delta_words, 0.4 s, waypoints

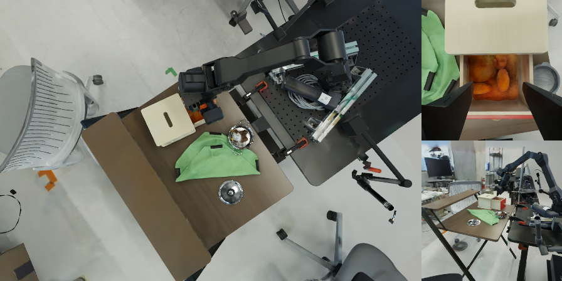R -46 846 167, -34 92 -17, -42 2 91, 58. Camera 985, 0 100 4, 100 0 0

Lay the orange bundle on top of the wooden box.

R left 8 down 76 near 7 tipright 1 open 1
